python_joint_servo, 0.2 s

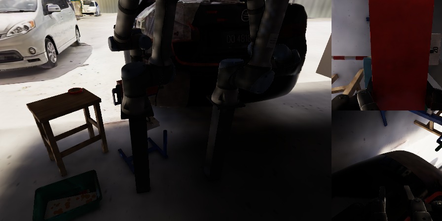R joints -154 -96 -144 -56 139 110, 174 -450 665, 55 59 -59, -11 75 65, 27. L joints -72 -78 -148 -43 90 85, 310 215 646, 1 0 -100, -92 -39 -1, 61. Camera -888 276 1096, 85 -18 -49, -20 -98 0
right.servo_j([-2.692, -1.674, -2.508, -0.985, 2.424, 1.922])
right.gripper.move(0.027)
left.servo_j([-1.255, -1.355, -2.591, -0.753, 1.571, 1.477])
left.gripper.move(0.061)

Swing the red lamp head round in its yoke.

right.gripper.move(0.026)
left.servo_j([-1.254, -1.332, -2.579, -0.778, 1.571, 1.479])
left.gripper.move(0.021)
